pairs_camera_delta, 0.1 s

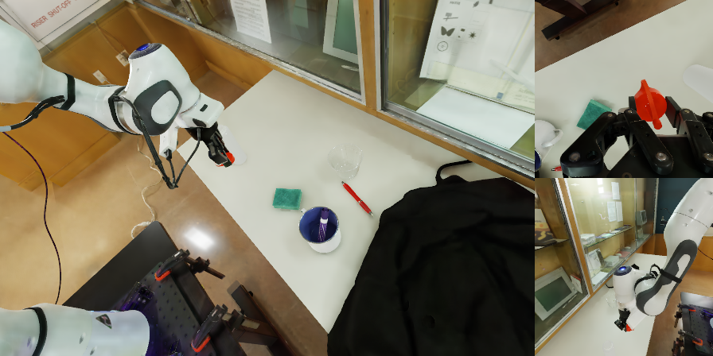R -120 -58 785, 34 56 76, -23 -73 64, 41. Camera 703, -33 -53 -78

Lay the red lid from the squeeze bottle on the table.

position x=+17 y=+26 z=+30 rotation rx=+1.2 ry=-0.8 rz=-0.8 grip=-40
